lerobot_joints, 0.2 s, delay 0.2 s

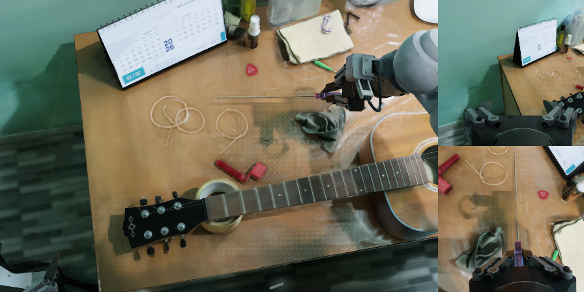R joints -27 47 -13 78 -12 -19 -64, 553 -237 55, 28 33 -90, 96 -15 24, 13. L joints 120 -70 -70 -137 -26 30 29, 303 317 229, 78 -24 -57, -29 -96 0, 90. Camera 138 47 1092, 31 -5 -95, -16 -99 0
{"right_j1.pos": -26.8, "right_j2.pos": 46.8, "right_j3.pos": -12.6, "right_j4.pos": 77.6, "right_j5.pos": -12.2, "right_j6.pos": -18.9, "right_j7.pos": -63.9, "right_grip.pos": 15, "left_j1.pos": 120.1, "left_j2.pos": -69.9, "left_j3.pos": -70.1, "left_j4.pos": -136.9, "left_j5.pos": -26.1, "left_j6.pos": 29.5, "left_j7.pos": 28.8, "left_grip.pos": 100}

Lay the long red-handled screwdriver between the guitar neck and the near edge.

{"right_j1.pos": -27.2, "right_j2.pos": 42.8, "right_j3.pos": -11.1, "right_j4.pos": 85.5, "right_j5.pos": -10.9, "right_j6.pos": -22.0, "right_j7.pos": -67.1, "right_grip.pos": 0, "left_j1.pos": 120.1, "left_j2.pos": -69.9, "left_j3.pos": -70.1, "left_j4.pos": -136.9, "left_j5.pos": -26.1, "left_j6.pos": 29.5, "left_j7.pos": 28.8, "left_grip.pos": 100}
